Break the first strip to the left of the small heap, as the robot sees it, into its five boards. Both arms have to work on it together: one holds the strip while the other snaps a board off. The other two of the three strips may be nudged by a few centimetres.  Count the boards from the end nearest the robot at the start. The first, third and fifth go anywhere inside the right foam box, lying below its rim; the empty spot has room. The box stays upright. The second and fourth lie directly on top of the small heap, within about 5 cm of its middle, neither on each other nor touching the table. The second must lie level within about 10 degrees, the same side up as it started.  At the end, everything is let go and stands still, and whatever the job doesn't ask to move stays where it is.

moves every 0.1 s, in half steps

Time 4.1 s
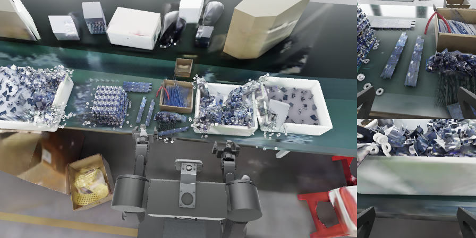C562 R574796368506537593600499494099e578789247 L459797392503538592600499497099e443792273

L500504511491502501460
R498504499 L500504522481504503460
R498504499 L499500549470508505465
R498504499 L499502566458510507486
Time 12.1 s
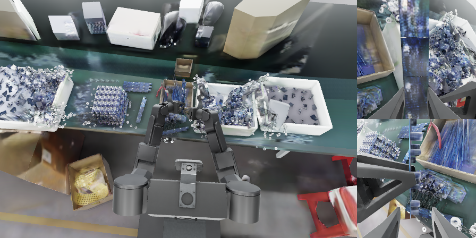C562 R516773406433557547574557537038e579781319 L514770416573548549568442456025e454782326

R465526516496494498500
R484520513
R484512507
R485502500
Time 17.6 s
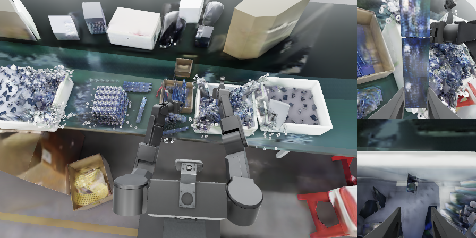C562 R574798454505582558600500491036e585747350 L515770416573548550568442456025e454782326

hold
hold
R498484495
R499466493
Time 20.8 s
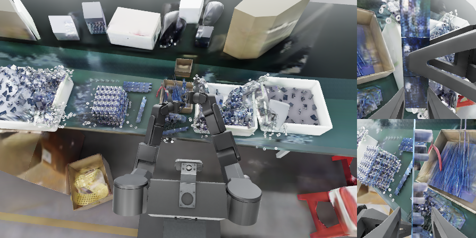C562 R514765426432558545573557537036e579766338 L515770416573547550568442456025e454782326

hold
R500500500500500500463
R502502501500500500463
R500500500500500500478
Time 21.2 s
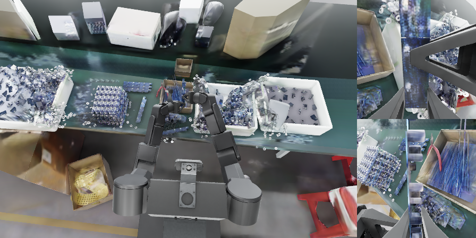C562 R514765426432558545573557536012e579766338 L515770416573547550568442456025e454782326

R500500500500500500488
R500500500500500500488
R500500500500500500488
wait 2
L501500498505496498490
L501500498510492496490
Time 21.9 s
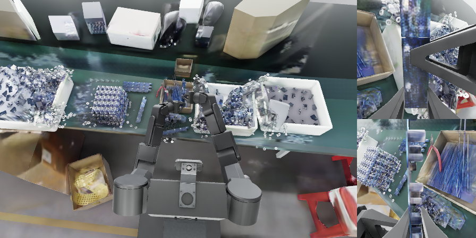C562 R514765426432557546573557537012e579766338 L515770416572545552568442456025e454782325

L502506494518484488490
L505508493524478484490
R499504497 L505510489525476482490e510528444
R497502497 L504508491525478482490e504522450
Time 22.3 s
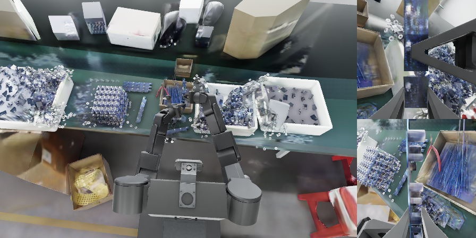C562 R515765426432558546573557536012e579765338 L515770416567525570568441456025e456787315

R497502497 L489512491519486491490
L471516492510490496490
L445526503494496508490
L418540510478502521490
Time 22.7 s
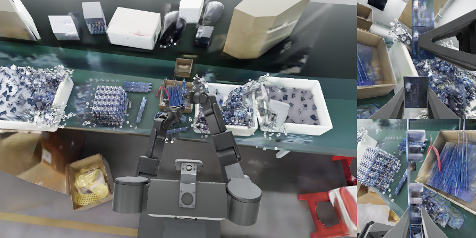C562 R515765426432558546573557536012e579765338 L511775414565525572569442457025e453789311

L404540523474498532490e425476534
L410532534474496537490
Re510496502 L430528534473502539490
Re510494502 L439538533470500537490
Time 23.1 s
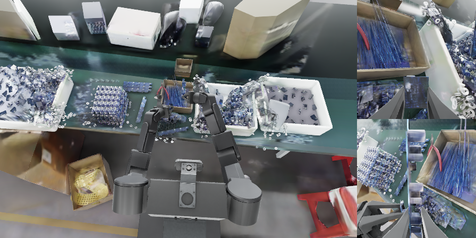C562 R514765426432557546573558536012e579765338 L497780417557550565581451467025e443784318

L444556527467498538490
R506500502 L453560520466500540490
R504498502 L471556514466500540490
L475550513467500538490
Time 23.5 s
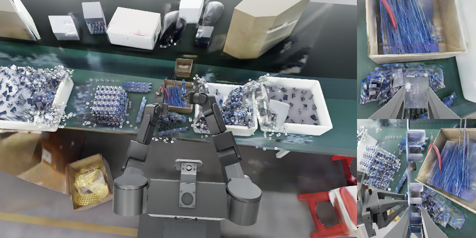C562 R514766426432558545573557536012e580765338 L489792420538580547593470477025e439776329

L483552510467500538490
L483556510466498540490
R497496501 L491558505465500538490
R497496501 L498558504465500538490e523448564
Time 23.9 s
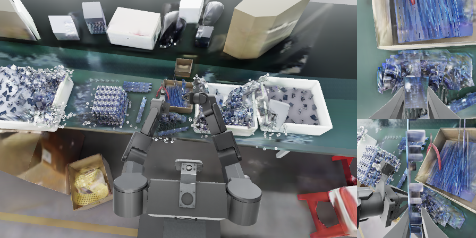C562 R514766426432558545573558536012e580765338 L486801421514595527598491482025e441769340

L503558503474500526490e519458549
R499496502 L496556505484500517490
R500496500 L492552499490498509490
L495548496493500506490
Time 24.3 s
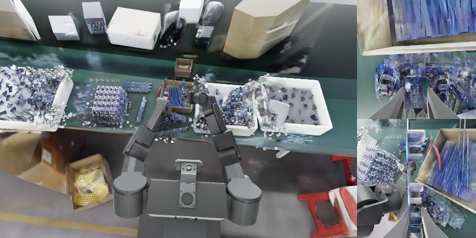C562 R514766426432558545573558536012e580765338 L486809422504598518598499482025e444764345

L498534495
L498524495
L499514497e495492507
L500512496e495492507
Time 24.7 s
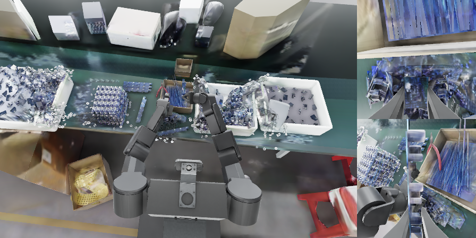C562 R514765426432558545573558536012e580765338 L488813421505598517598498481025e445764346

L490510498
L483504504
L483504504
L486502503
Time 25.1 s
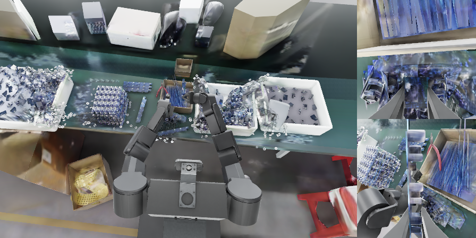C562 R514765426432558545573557536012e580765338 L488813421504599517598499480025e445764346

L486502503
L488502502
L493502501
hold
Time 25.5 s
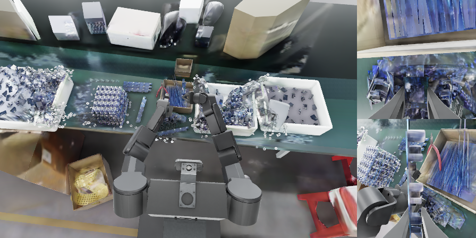C562 R514765426432558545573557536012e580765338 L486813422503599517598500481025e444764346

hold
L498502499500500500521
L498502499500498500521
L498502499500500500519
L505500498
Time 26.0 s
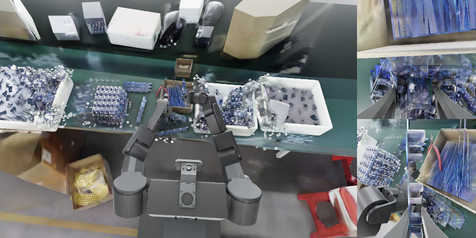C562 R514765426432558545573557536012e580765338 L485814422503599517598500482044e444764346

L507500499
L507498499
L507498499
L507482499
L506464500
L507430505
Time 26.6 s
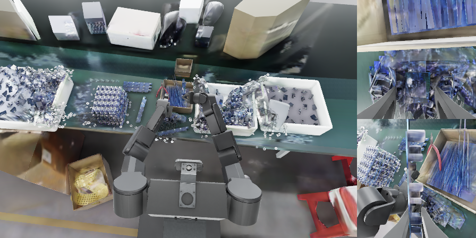C562 R514765426432558545573557536012e580765338 L486811420503599513598500482045e443763346

L504398510
L512386522522504479500
L522394526532506459500e447488491
L517408516530506454500e444496483
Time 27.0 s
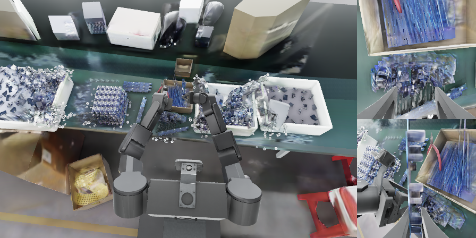C562 R514765426432558545573557536012e580765338 L489791424522594526596483479045e438761346

L504420510529508462500
L526418506527508455500
L526418506527506455500
L523416507527508455500e482512480
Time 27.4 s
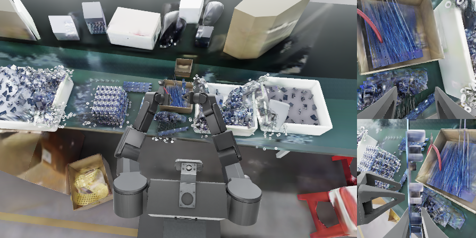C562 R514765426432558545573557536012e580765338 L494775427552575540585458468045e433763342

L518416509527506455500e485510483
L513424510528504459500
L521428507524506458500
L552434500513504475500
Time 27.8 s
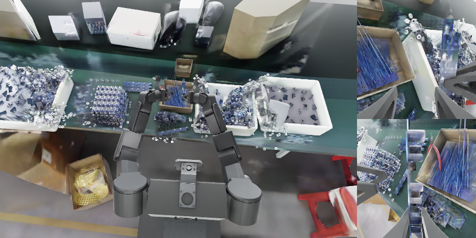C562 R514765426432558545573557536012e580765338 L497761430571551550571443458045e432765340

L581432499503500493500
L597454501503506497500
L586474512508508497500
L551516517
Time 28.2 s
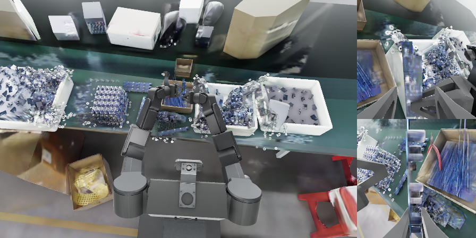C562 R514765426432558545573557536012e580765338 L511753431573546551568442455045e441764345

L536538517
L528530511
L524520504
L517508501
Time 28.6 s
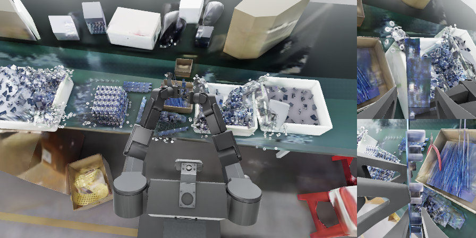C562 R514765426432558545573557536012e580765338 L514758433572548550569442456045e444764346

L513504499
L513500499
L513500499
L513500499
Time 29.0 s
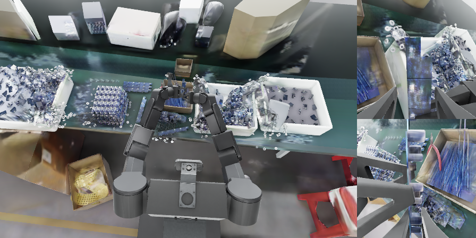C562 R514765426432558545573557536012e580765338 L515759433572548549568442456045e444764346

L512498498
L504496500
hold
hold
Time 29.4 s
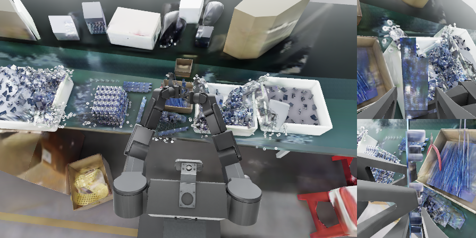C562 R514765426432558545573557536012e580765338 L516758433573548549568442456045e445764346

hold
hold
L502500501500500500460
L502498501500500500460
L501498503500500500469
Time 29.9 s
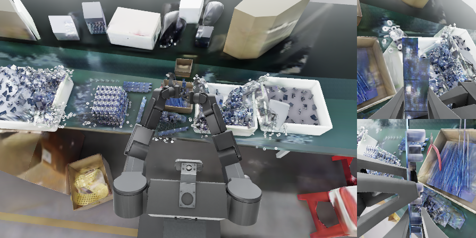C562 R514765426432558545573557536012e580765338 L516758433573548549568442456025e445764346

L500498500500500500475
R500500500506496496490 L500500500500500500475
R500502500511490494490 L500500500500500500475
R501506498518482488490
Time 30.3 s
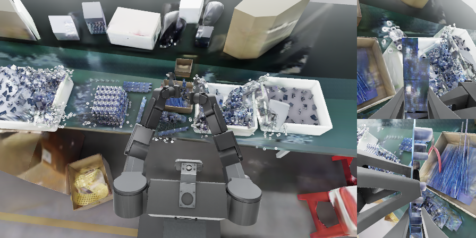C562 R514765425431557545573553544012e582764338 L516758433573548549568442456025e445763346

R501508498524478484490
R502506501527478481490
R508506506527478481490
R527502498520484482490
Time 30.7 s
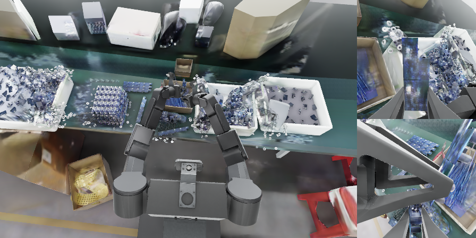C562 R513765423429555544567535566012e588762338 L516758433573548549568442456025e445763346

R541498489513490484490
R566488486507502488490
R581480486501512492490
R598498519496526488490
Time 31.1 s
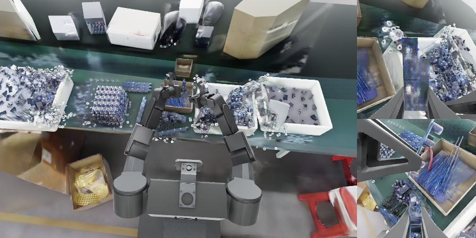C562 R527763422436560548572526564012e596760336 L516758433573548549568442456025e445763346

R611526550492540484490
R613536566489544480490
R618538570487546479490
R625530575487548479490
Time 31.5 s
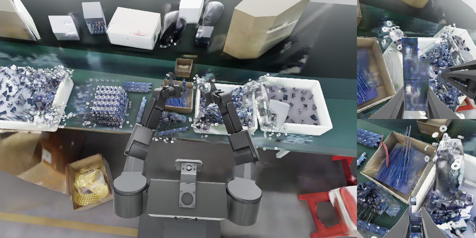C562 R548769433461571559591519537012e599757337 L516758433573548549568442456025e445763346

R621532574487546479490
R620538571485546479490
R614544569484546481490
R590558561487538484490e465464542
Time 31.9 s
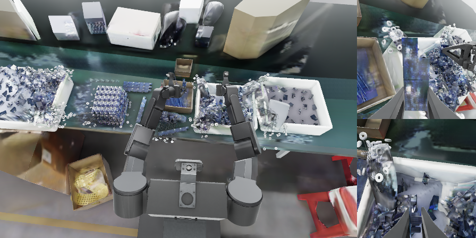C562 R573775447492578562600506504012e598749343 L516758433573548549568442456025e445763346

R561572551488528487490
R529594534488518493490
R524600525490514492490
R511584509492508494490
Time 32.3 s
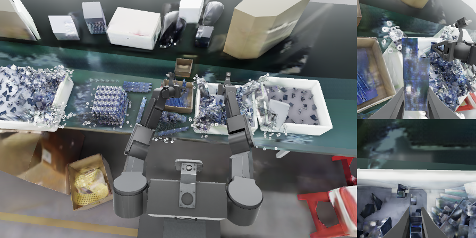C562 R580790455504580560600501492012e591745349 L516758433573548549568442456025e445763346

R500566496490504498490
R499536497
R498520499
R494504504
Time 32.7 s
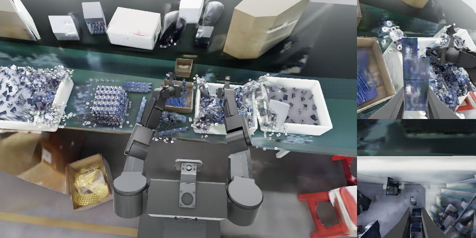C562 R582798454505581558600501491012e589744351 L516758433573548549568442456025e445763346

R490498504
R488498504
R490498504
R490498504
R490498502
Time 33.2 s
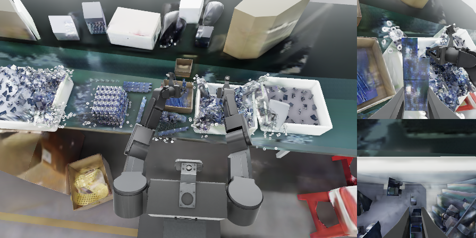C562 R581798455505582558600501491012e588744351 L516758433573548549568442456025e445763346

R493498501
hold
hold
hold
R497500501500500500526
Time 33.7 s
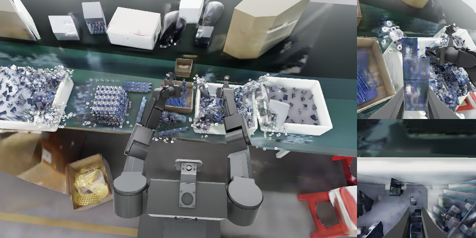C562 R580797455505581558600500491014e588744351 L516758433573548549568442456025e445763346

R497498501500500500526
R500500500500500500521
hold
hold
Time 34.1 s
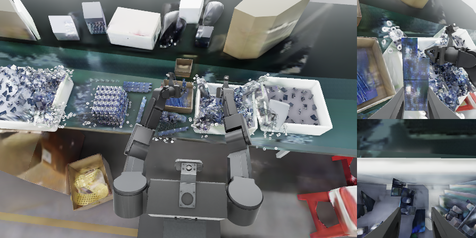C562 R580797455505581558600501491036e588743351 L516758433573548549568442456025e445763346

hold
hold
R502484496
R500468494
R493428495
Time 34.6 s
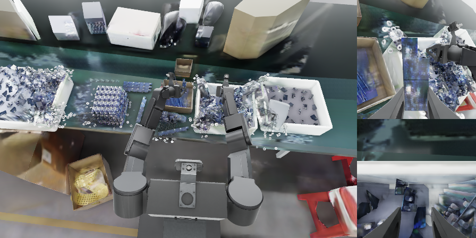C562 R579792454505583556600500491036e589744351 L516758433573548549568442456025e445763346

R495414487
R475406481506492507500
R453404478507486514500
R423414472509480525500
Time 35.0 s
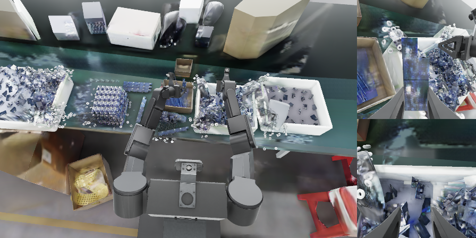C562 R573774451497582557600506496036e593745348 L516758433573548549568442456025e445763346

R405424467507474535500
R399432463506472537500
R398432464506474537500
R388432462506472537500
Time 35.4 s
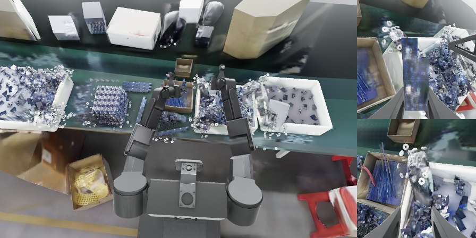C562 R557761445471577556595528512036e593748347 L516758433573548549568442456025e445763346

R380432461506470539500
R382434460506472539500
R390436461504472538500
R399466478503478529500
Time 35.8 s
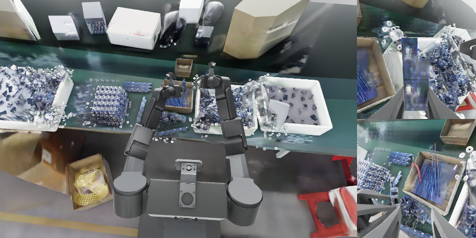C562 R532746438439562549579552533036e585751348 L516758433573548549568442456025e445763346

R410494498502486520500
R427526513497492512500e473490513
R446548525494498504500e479482515
R469548524495498496500
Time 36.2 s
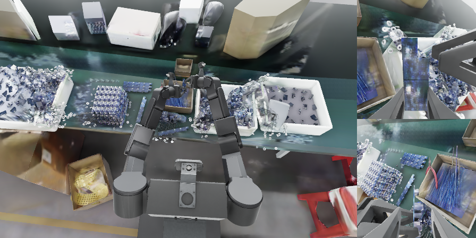C562 R519750441432557547573557537036e579750350 L516758433573548549568442456025e445763346

R473530517
R478518511
R485512505
R493506501
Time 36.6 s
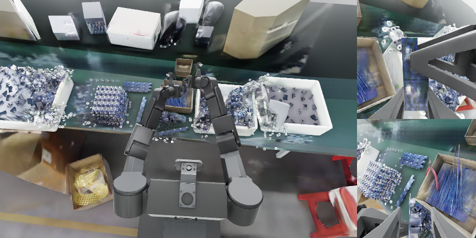C562 R516753443432557546573557537036e576749351 L516758433573548549568442456025e445763346

R494500500
R492498499
R492498499
R494500500
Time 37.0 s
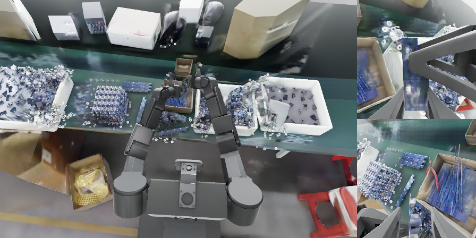C562 R515753443432557546573557537036e576749351 L516758433573548549568442456025e445763346

R496500500
hold
hold
hold
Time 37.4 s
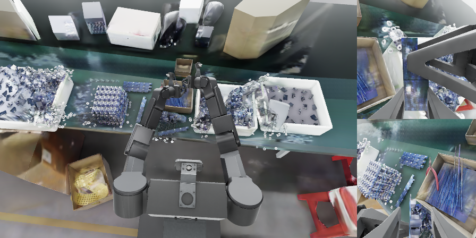C562 R515753443432558545573557537036e576749352 L516758433573548549568442456025e445763346

R498500499500500500463
R499500497500500500463
R499500497499500502479
R499500497500500500489
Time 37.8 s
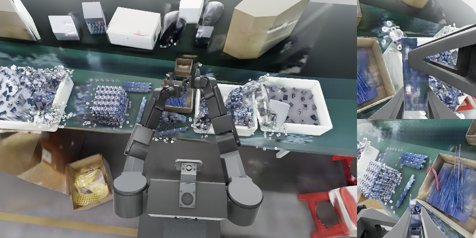C562 R515753443432558545573557537012e576749352 L516758433573548549568442456025e445763346

R503502499494506504489
R504504502491510507489
R509508504482516512490
R511508505475522518490
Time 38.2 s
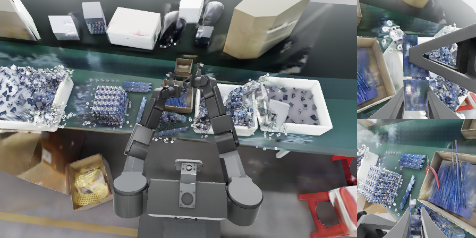C562 R516754444434559546573564524012e575749352 L516758433573548549568442456025e445763346

R511508505472522521490
R511508505472522521490e495500502
R520500499475518518490
R532488496483514510490
